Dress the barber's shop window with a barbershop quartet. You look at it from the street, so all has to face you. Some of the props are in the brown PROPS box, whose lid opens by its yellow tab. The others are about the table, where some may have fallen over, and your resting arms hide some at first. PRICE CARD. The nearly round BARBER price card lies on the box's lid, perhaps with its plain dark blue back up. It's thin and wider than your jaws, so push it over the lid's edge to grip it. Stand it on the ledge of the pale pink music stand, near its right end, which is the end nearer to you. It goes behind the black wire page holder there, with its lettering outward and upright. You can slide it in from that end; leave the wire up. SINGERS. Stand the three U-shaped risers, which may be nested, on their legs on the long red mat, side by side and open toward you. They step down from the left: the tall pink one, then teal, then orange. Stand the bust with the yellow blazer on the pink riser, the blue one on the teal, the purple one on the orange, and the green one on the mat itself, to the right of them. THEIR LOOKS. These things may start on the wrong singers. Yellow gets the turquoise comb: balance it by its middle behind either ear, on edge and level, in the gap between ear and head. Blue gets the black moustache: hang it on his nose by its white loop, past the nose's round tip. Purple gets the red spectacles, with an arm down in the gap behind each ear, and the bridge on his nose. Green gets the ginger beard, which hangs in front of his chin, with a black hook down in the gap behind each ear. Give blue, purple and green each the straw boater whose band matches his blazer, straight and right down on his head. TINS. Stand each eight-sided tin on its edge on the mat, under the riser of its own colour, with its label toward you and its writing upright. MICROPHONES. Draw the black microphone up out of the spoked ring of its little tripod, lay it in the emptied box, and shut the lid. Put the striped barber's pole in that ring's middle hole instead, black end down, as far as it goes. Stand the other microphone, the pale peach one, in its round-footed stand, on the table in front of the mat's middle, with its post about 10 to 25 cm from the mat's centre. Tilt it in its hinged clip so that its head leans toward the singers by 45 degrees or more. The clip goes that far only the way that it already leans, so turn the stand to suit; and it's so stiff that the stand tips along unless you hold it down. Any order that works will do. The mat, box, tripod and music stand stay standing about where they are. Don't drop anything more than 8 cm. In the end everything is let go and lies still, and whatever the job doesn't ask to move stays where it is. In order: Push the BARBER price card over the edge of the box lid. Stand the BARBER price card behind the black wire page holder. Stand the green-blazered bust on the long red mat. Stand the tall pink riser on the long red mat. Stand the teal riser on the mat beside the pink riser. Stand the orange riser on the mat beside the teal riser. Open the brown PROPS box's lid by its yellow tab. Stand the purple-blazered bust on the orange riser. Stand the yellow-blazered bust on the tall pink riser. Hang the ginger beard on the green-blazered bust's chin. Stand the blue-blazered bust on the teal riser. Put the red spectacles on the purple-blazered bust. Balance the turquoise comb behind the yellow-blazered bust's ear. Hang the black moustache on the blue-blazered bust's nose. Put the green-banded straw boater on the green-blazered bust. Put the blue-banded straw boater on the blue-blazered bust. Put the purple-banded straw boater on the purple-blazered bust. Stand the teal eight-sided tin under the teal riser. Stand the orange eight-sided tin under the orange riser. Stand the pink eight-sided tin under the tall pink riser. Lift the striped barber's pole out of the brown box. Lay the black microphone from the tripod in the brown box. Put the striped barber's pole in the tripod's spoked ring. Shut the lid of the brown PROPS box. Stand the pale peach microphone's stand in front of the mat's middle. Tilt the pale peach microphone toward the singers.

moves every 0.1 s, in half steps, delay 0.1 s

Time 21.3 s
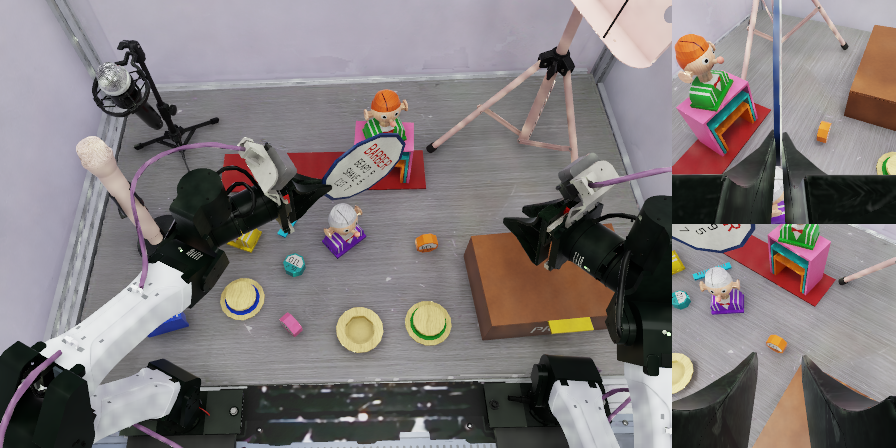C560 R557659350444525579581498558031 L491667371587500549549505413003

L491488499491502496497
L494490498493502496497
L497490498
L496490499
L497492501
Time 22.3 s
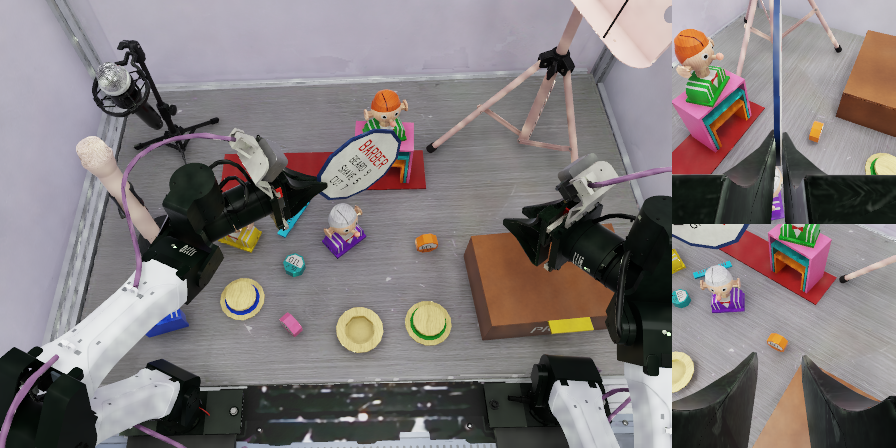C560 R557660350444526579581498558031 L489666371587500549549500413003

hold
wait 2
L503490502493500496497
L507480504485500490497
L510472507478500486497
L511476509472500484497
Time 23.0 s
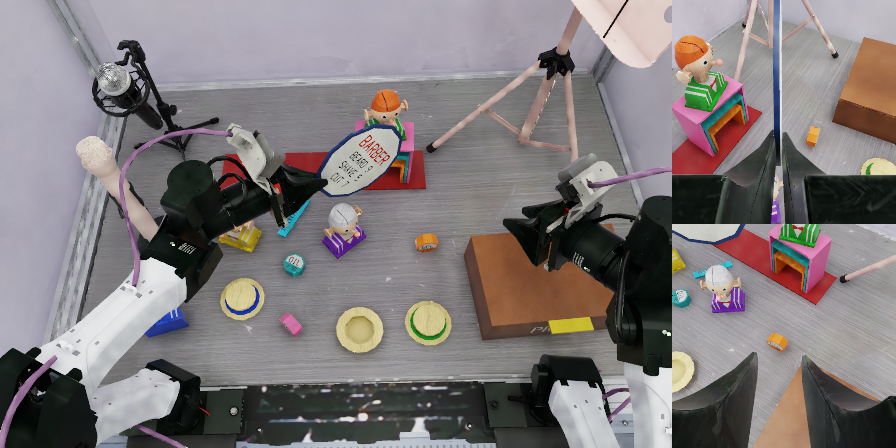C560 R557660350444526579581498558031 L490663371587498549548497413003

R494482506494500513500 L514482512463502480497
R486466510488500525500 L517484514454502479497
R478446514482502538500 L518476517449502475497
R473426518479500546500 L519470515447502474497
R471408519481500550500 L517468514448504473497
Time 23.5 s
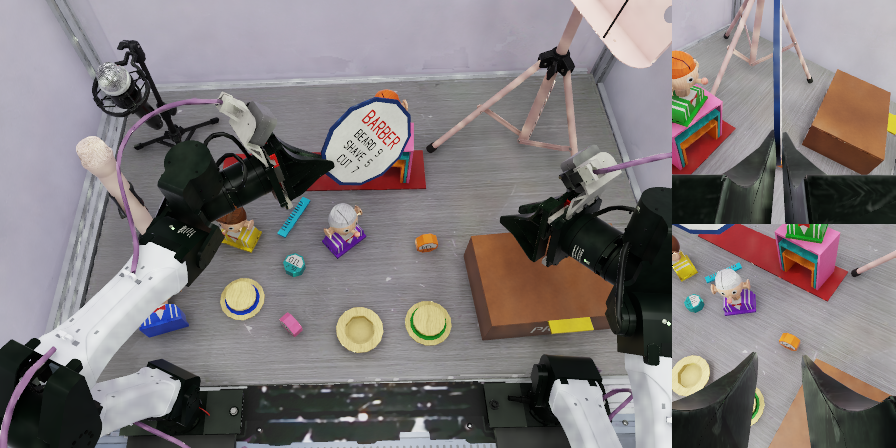C560 R556658352443527577582514555031 L493653373587494548545472415003

R467402517483498551500 L517470514446504473497
R467400517484498552500 L516472516444504472497
R468400515482496553500 L518470517444504472497
R470400516482496553500 L516468516444504472497
R472398517483496551500 L515468517444506472497
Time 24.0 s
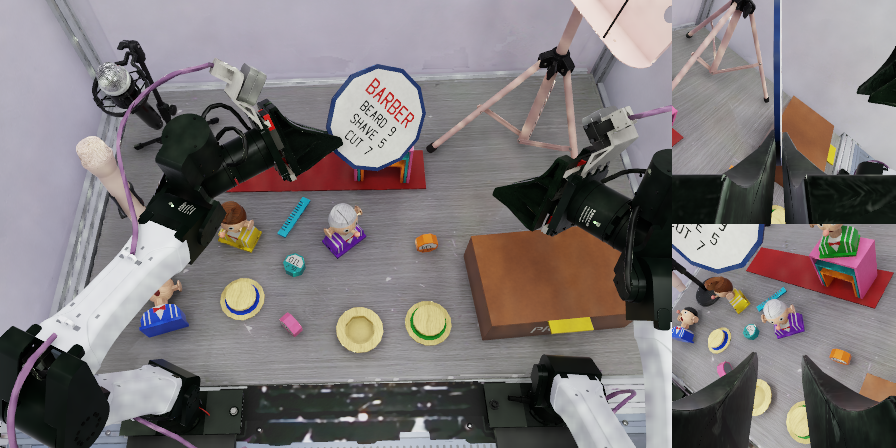C560 R552647356437522574574545549031 L496643375587491548535443425003

R476400518481496550500 L514468519444506472497
R476400518481496550500 L514466519446506473497
R477400516481494550500 L514468519446506473497
R477402516479492549500 L514466519446506473497
R480402515478492548500 L513466521446506473497
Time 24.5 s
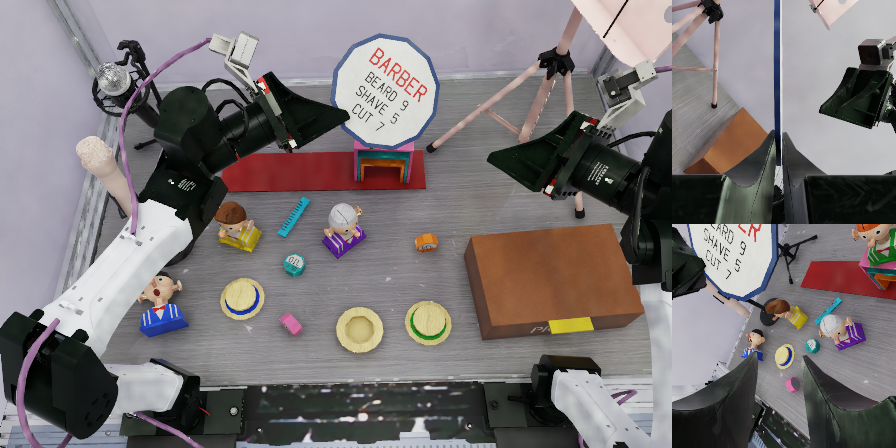C560 R548635361431516571557572539031 L498632377587488547520420443003

R480402515479492546500 L512466522444508472497
R482404517477492545500 L510466524444508472497
R483408518477490545500 L509466526444508472497
R486408517475490544500 L509466526445508475497
R487406515475488544500 L508466524446508473497
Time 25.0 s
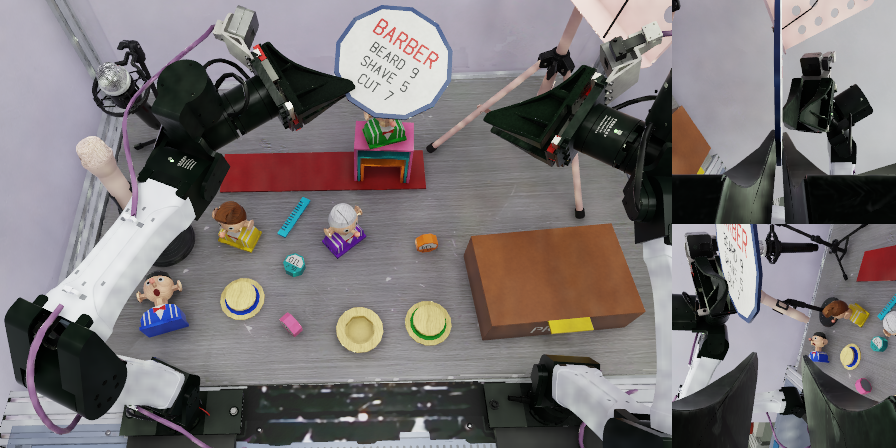C560 R545625367426512566535591522031 L500621380587485547502406466003

R482410517477488542500 L506472523451508477497
R478414519476488539500 L506480523454508479497
R476434515486490529500 L504496522465504488497
R476446508495492518500 L504508519476502493497
R481460504503494509500 L503518517484500499497
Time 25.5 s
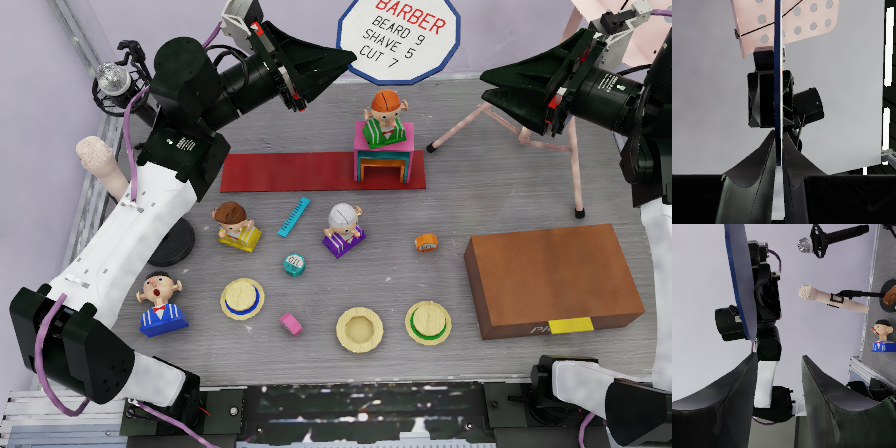C560 R542617372421508561515599506031 L501614381587483546488402487003

R483462503508498506500 L504520515490500501497
R487464508512500503500 L504522515492498502497
R488466511513502502500 L503522517493498503497
R493468510513504502500 L504520515493498503497
R497468508512504501500 L502518511495498504497
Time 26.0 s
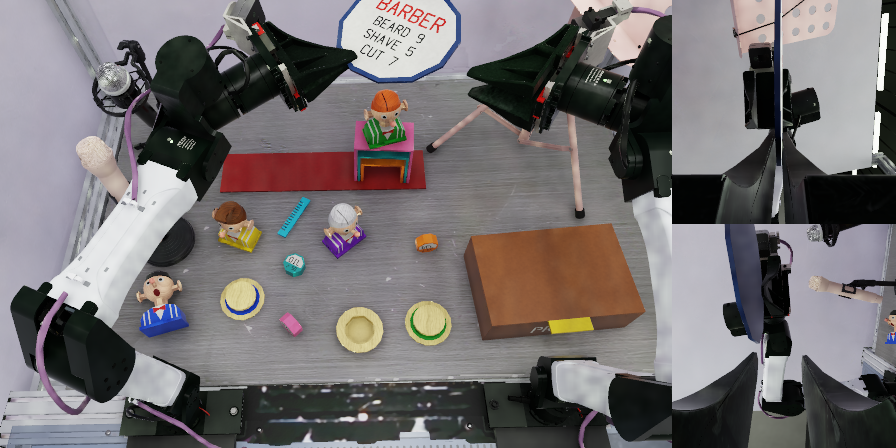C560 R538617373419507558513599505031 L501615382587484547487401490003

R501468506512504501500 L501512506
R502468504512504501500 L499504502
R503470502512504501500
R503470502512502501500
R503472502511502502500
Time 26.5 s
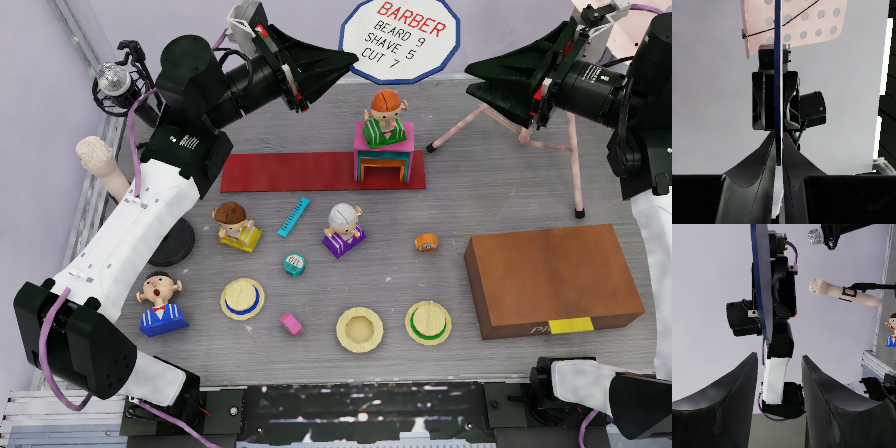C560 R538615373420507559513599506031 L501617383587486547489401493003

R502480501509502501500
R502492501
hold
hold
hold
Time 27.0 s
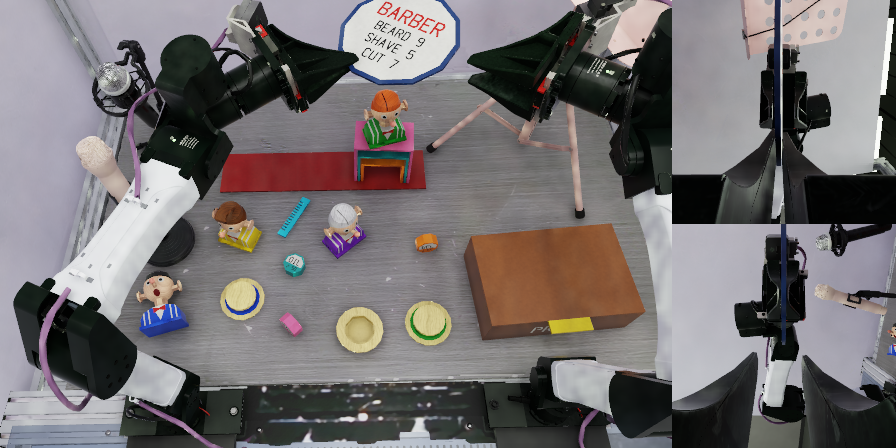C560 R538612374420504560512599511031 L501617383587486547489401492003

hold
R489502509
R478504519499500502500
R478504519
R477504523
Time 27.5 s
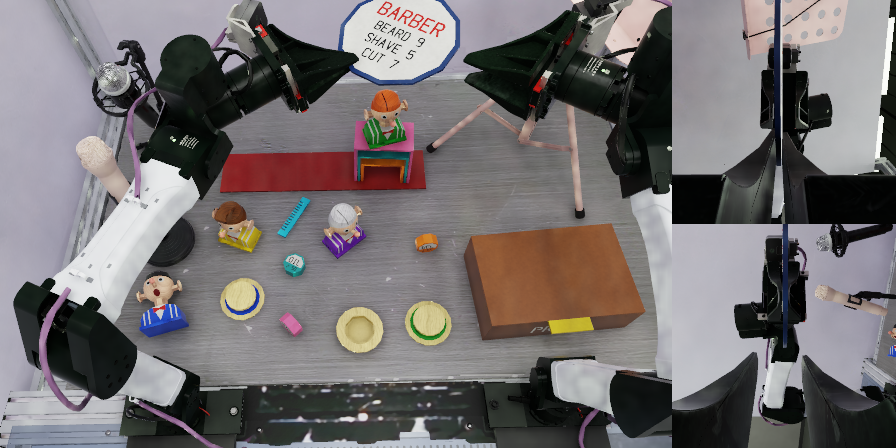C560 R536613375419503559512599511031 L501617383587486547489401492003

R482504524
R478502522
R483500518
R486498514
R488496514501500503500
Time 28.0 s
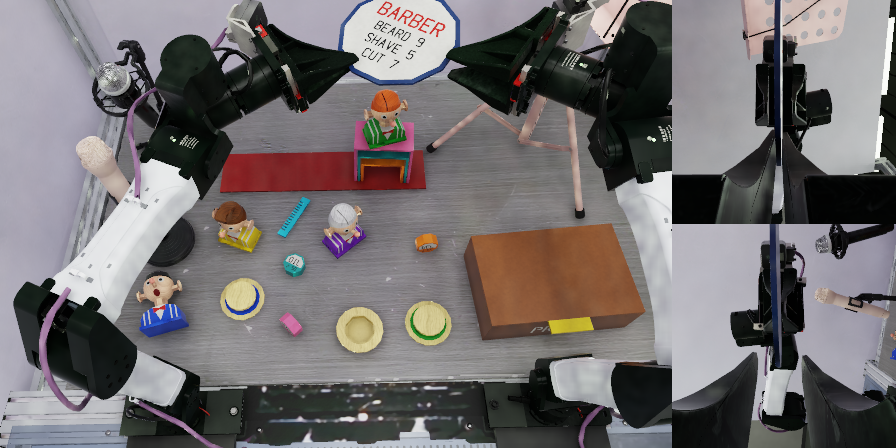C560 R533614378420504560512599509031 L501617383587486547489401492003

R485494512
R483496515
R484496513
R489496509
R494494506
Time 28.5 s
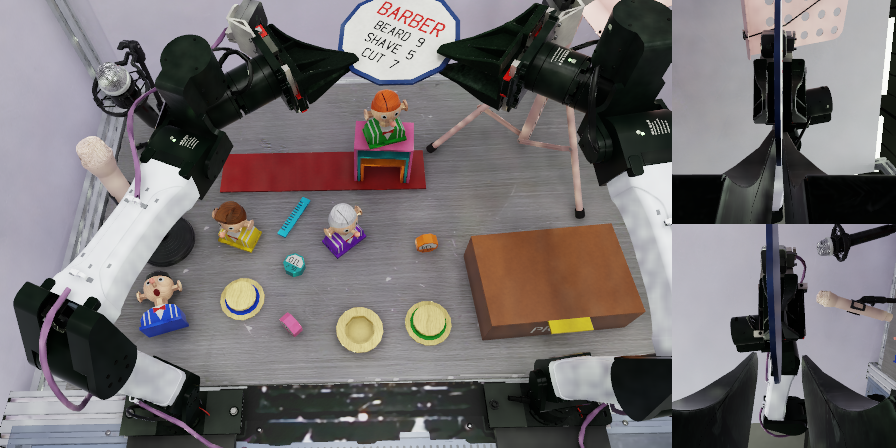C560 R530614380420504559511599508031 L501617383587486547489401492003

R496494502
R497494501
R497496501
R497496501
R497496501
hold
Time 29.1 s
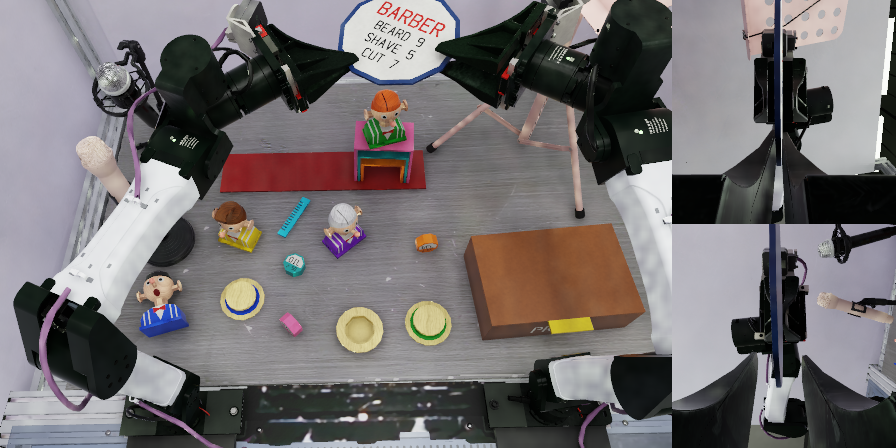C560 R530614381420503560511599509031 L501617383587486547489401492003

hold
hold
hold
R500500500500500500469
R500500500500500500469
R500502500500500500479
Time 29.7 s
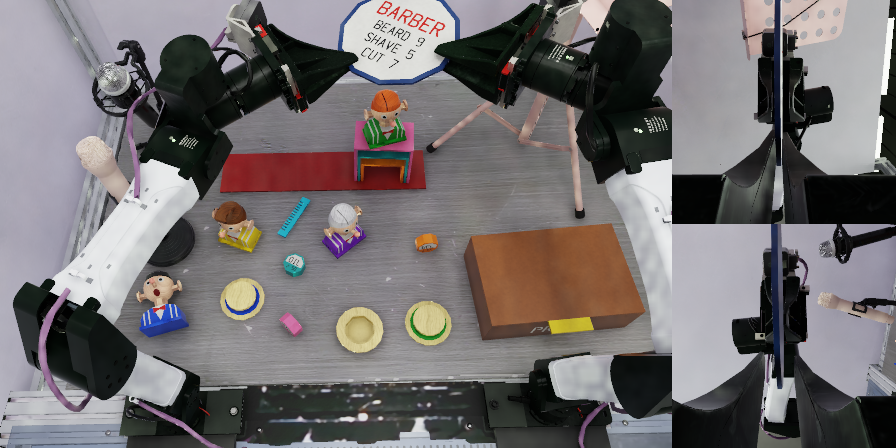C560 R530614381420503559511599510003 L501616383587486547489401491003

hold
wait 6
L502502501498502499524
L502502501500502500524
L502502501500500500521
hold
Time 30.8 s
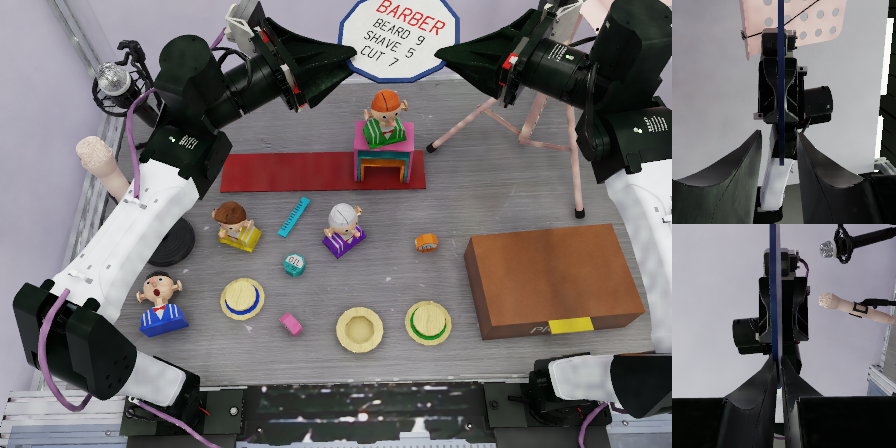C560 R530613381420502559510599510003 L501616383587486547489401491024

R500504500
R500504500
R500504500
R500504500
R500504500
R500504500
R500504500
R500504500
hold
R500504500
hold
R500504500
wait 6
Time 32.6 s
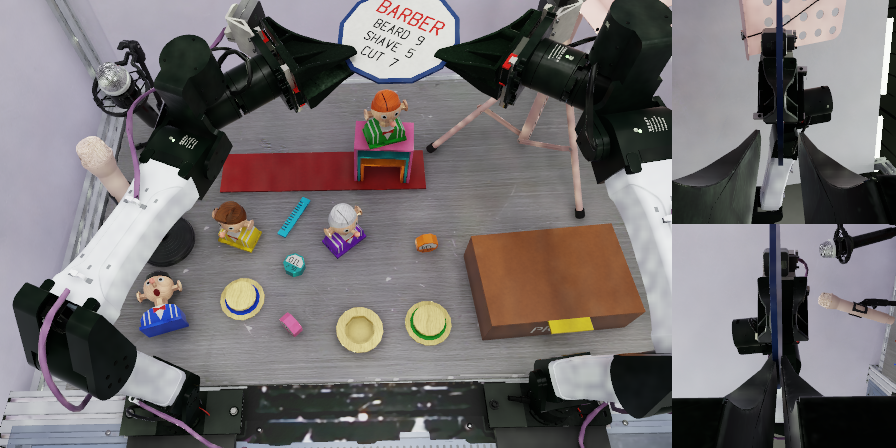C560 R530614381420503559511599510003 L501616383587486547489401491025

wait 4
L473506487500500500540
L447510474500500500540
L435512464499500502540
R512500489506506494498 L442512439508498503523
R527498477511510488498 L459516417514500504518
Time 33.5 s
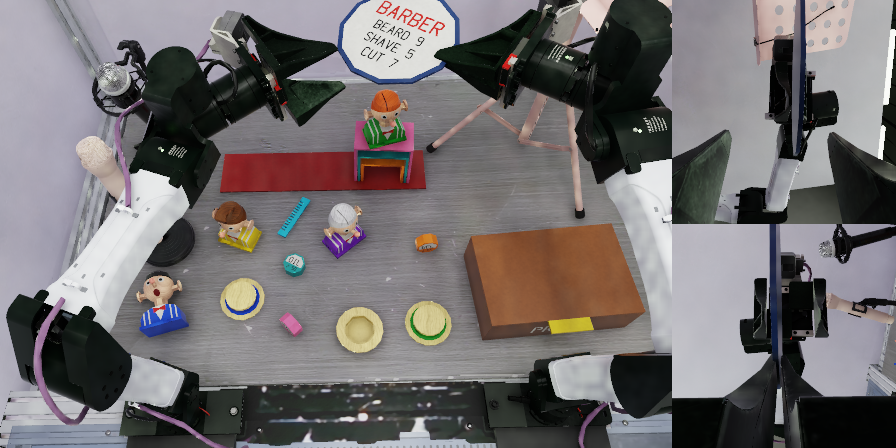C560 R530614381420503560511599510003 L493620382585488552490401492078

R538498468516516484498 L472536409517498507508
R548490457521518480498 L481550420522492510500
R554492459523520477498 L491560431525488512500
R553498464519518475498 L496564445527484513500
R561502466519520472498 L504572462534478513500
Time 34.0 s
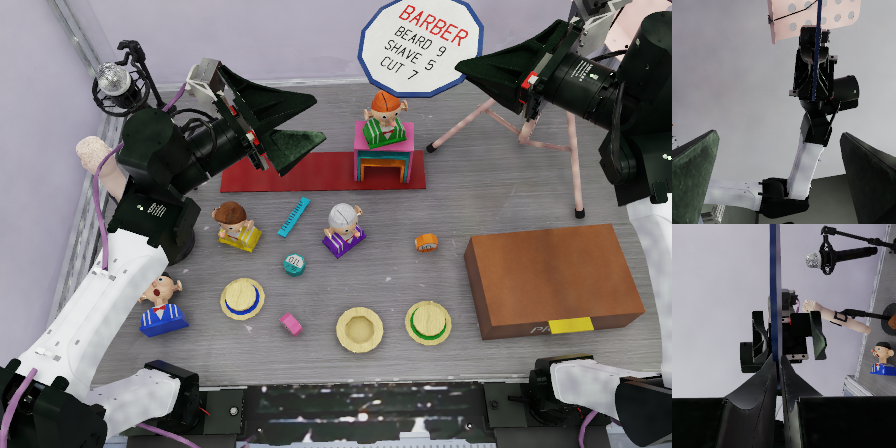C560 R536612374425504566521596519003 L489630368584488553495401484085

R569500462521522468498 L510574478540474515500
R554494469518516473498 L507554493535476512500
R558482460523514472498 L514542514537474510500
R562472455526512472498 L519532532542472509500
R554476462521510476498 L519524529538476508500
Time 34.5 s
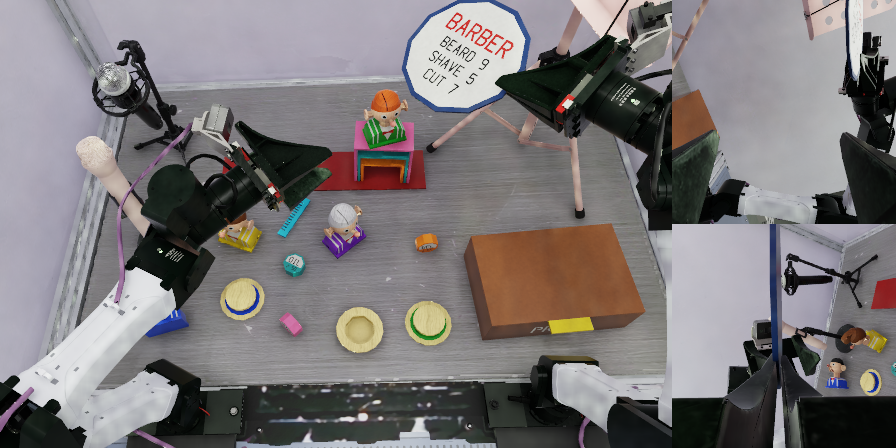C560 R550613368438508578541588524003 L492644364578484561507406466085

R555472457522508474498 L527532547534478511500
R548468453522502474498 L529524558534476513500
R549470456521502476498 L532518560535478512500
R554466459521502476498 L539520564532478517500
R546466456519498475498 L535508569532480517500
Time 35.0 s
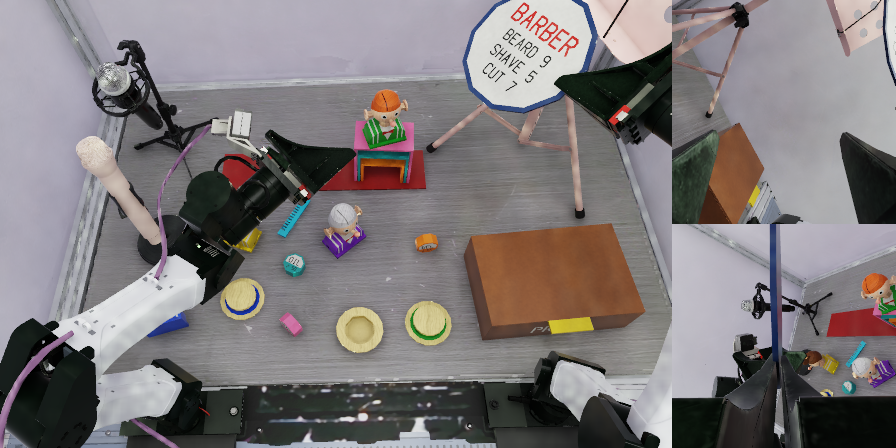C560 R563609364449507586555579527003 L498654374572483567520413456085

R548462457521498473498 L536496575532480517500
R550460461519500472498 L539482579533482519500
R548462465518498473498 L539478579530484523500
R547468473514498476498 L536480575527486525500
R549470477514502476498 L534488578522486532500
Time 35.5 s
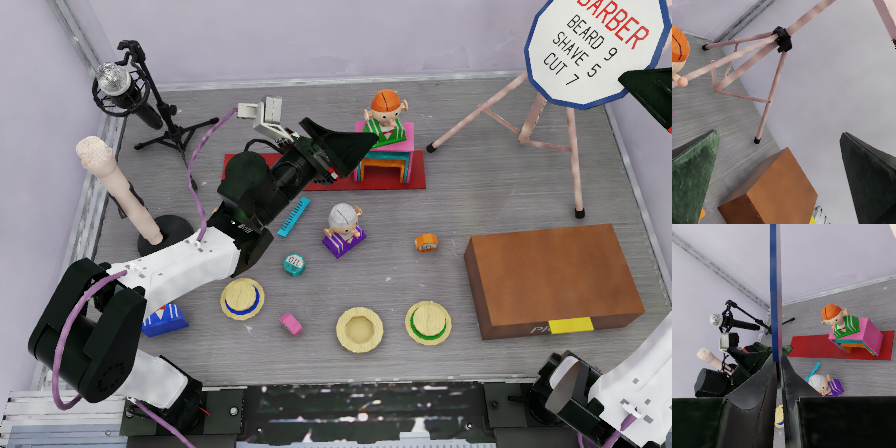C560 R578600357460504592573561529003 L505660390567484573539424448085

R548468475514506476498 L532504582516486537500
R533470476512504479498 L526510568510488536500
R530472477511508476498 L524522564505490542500
R528474480511512473498 L521528562501490549500
R531476480510520471498 L524528562499492555500
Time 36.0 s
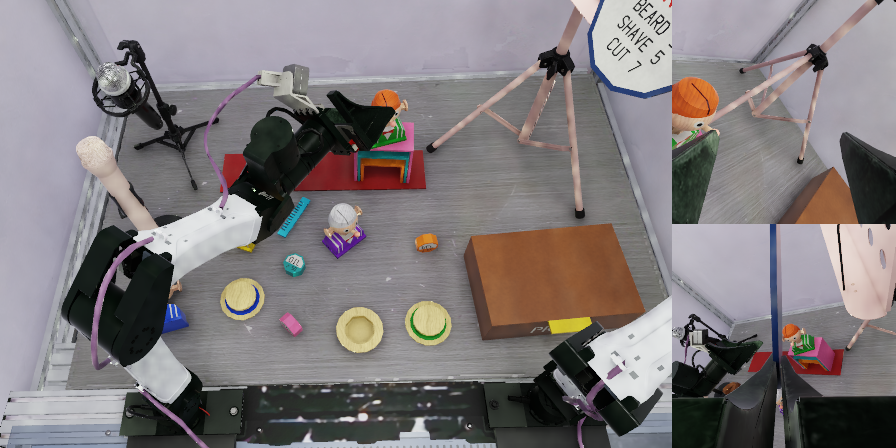C560 R589596355470502595583549525003 L510661402564490576555436446085

R534480482510524468498 L524534557497494558500
R542498499508518474498 L519542547492494562500
R552514516505512482498 L513548538489496560500
R547518520502508489498 L510544521489498548500
R549516523503506492498 L504542515489500548500
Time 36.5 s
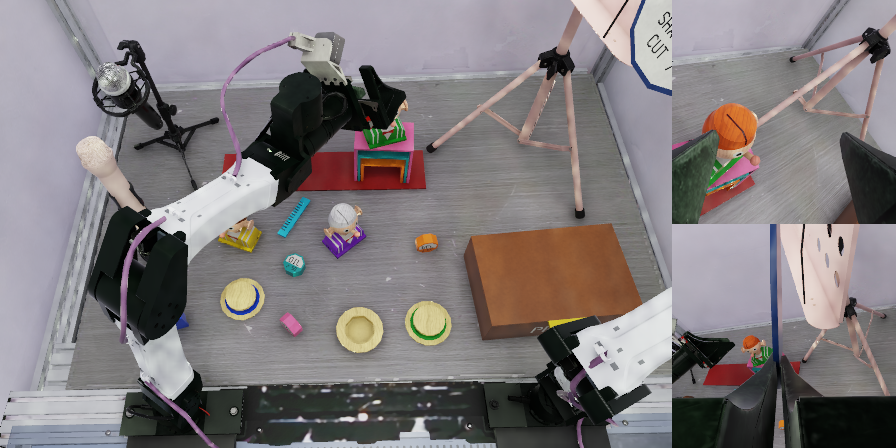C560 R595595353482501598592535516003 L513664414560509579573456449085

R543510522504502491498 L501540513489500545500
R539512521 L504528512491500542500
R529504514 L502528508492500545500
R516496508 L501530506490500547500
R508494506 L501526503489502541500
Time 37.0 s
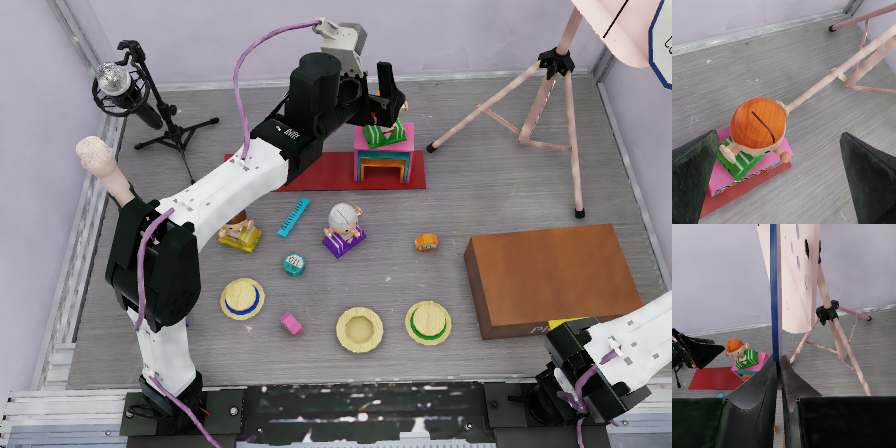C560 R601598356484501599593533514003 L513669418555526579583472451085

R507496504 L497526501489502541500
R507498504 L492528497488502540500
R507498504 L494526498489502541500
R507498504 L493526496489504541500
R507500504 L493528493488504543500
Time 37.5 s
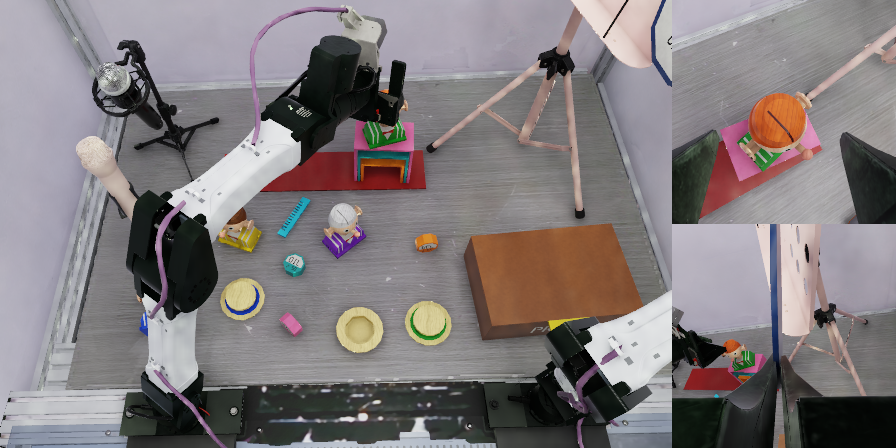C560 R602597357484501599594531515003 L513672420547541578587491452085

L492522490490504532500
L493516486493502522500
R497496498 L494510484494502513500
R497498498 L499502487496502507500
R497498498 L502498489497502505500
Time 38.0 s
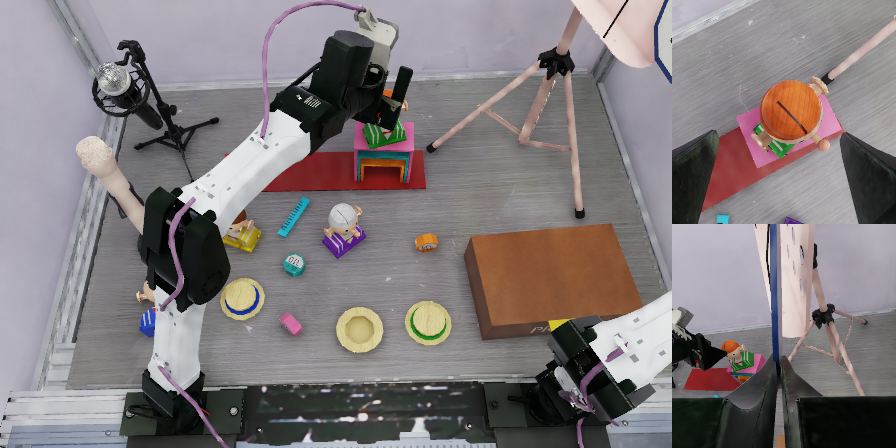C560 R603598357484501599594531515003 L511675420542549576588500452085

R497498498 L504496491
R497498498 L504492493
R497498498 L505492496
R497498498
R497498498
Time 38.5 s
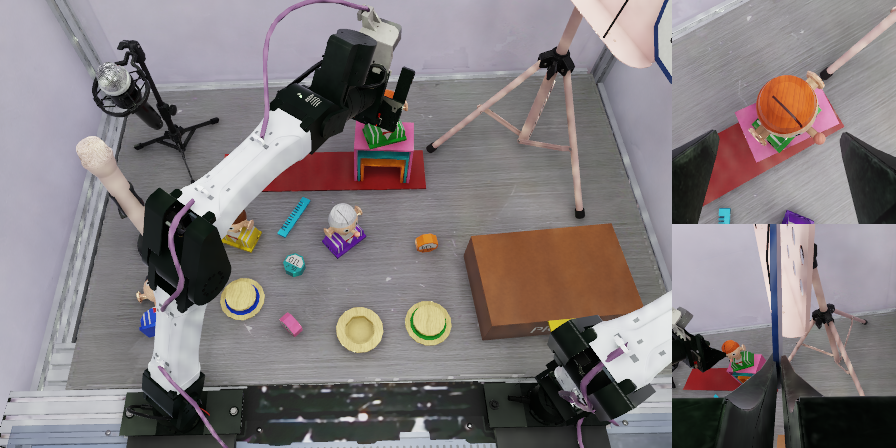C560 R603598357484501599594531515003 L512674419542550575587501451085

R497498498 L499506502
R497498498
R497498498
hold
hold
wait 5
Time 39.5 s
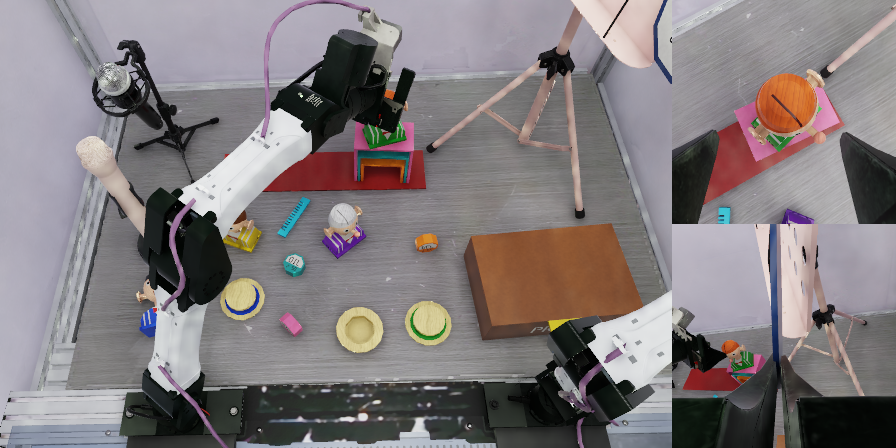C560 R602597357484501599594531515003 L512675419542551575587501451085

R504506508502496501498
R510510517502492501498
R517514521502490501498
R519518525501490503498
R522520524502490504498
R518518519499492504498
R517518518501492503498
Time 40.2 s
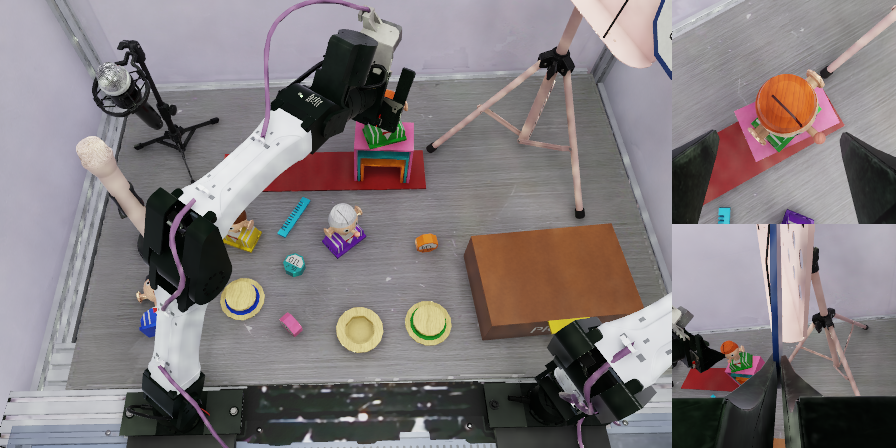C560 R605599360481499598593531519003 L512675419542551575587501451085

R509512516502492501498
R508516517502490501498
R509518518501492503498
R507514514501492503498
R505510511
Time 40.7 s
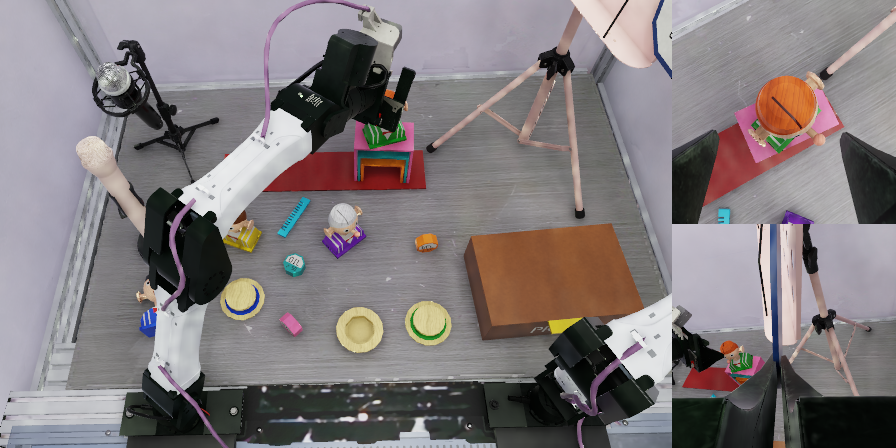C560 R606600362478498597593530522003 L512675419542551575587501451085

R504512508
R506512506
R506514506
R504512505
R502508504
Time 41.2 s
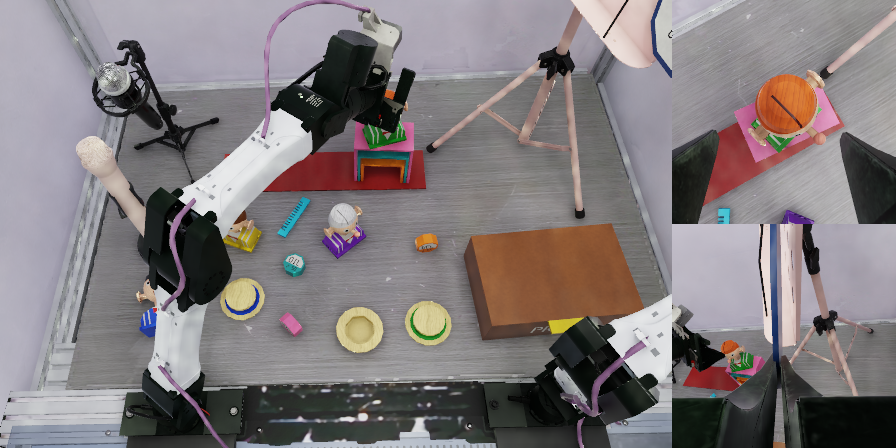C560 R606601363476498597592530523003 L512675419542551575587501451085

R501504503
hold
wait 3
R508498520502504497498
R513494538507506493498
R512496544506504494498
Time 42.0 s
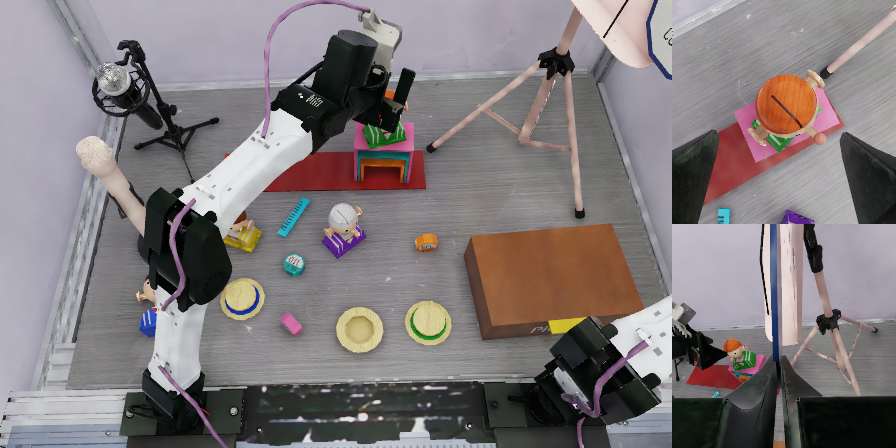C560 R606602364474498597592531525003 L512675419542551575587501451085

R516498544506506494498
R516498537505508496498
R512500537504508498498
R510500536504508498498
R510500536504506498498
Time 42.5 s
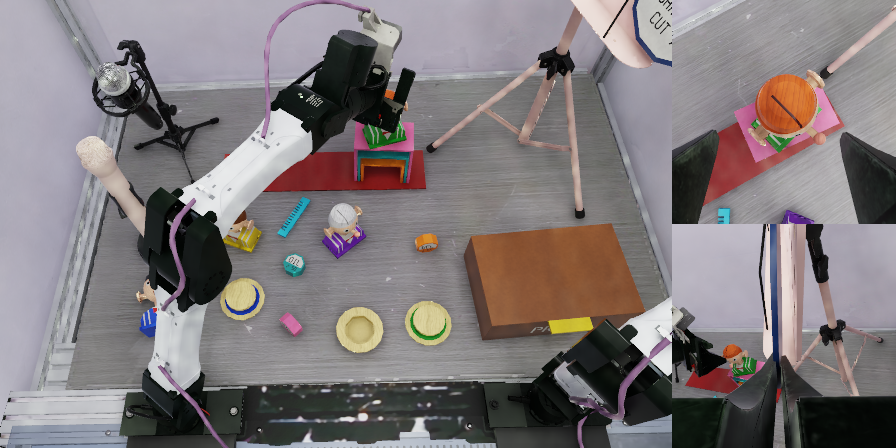C560 R605602371471497596591530529003 L512675419542551575587501451085

R510500536504506498498
R510500536506506499498
R508496534507506497498
R505492532507506497498
R503480531509506494498
